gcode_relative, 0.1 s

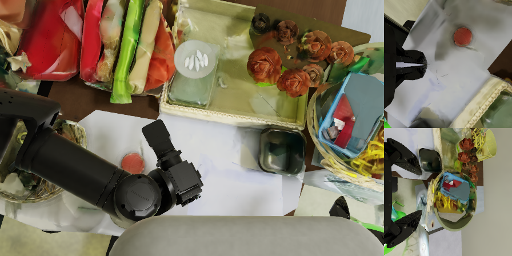R 251 -301 197, 66 -1 -75, -2 -100 -1, 92. L 189 73 57, 0 -1 -100, 68 -74 1, 1. Camera 161 43 955, 19 5 -98, 27 -96 0

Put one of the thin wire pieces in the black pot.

T2 G91 G1 X0.5 Y0.1 Z0.0 A0.0 B0.0 C0.0 S0.0
